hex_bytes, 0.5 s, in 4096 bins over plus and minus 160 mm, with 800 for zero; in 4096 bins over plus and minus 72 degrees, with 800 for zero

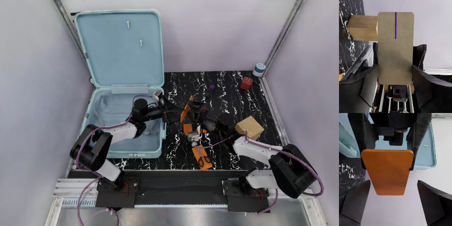R 62 714 490, -88 1 47, -1 -100 1, 86. L 26 721 474, 96 3 29, 2 -100 4, 62. Camera 958, -3 83 55, 100 4 0

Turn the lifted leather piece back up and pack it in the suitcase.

8707E756F8187888970108017FC7FF800800800C3E
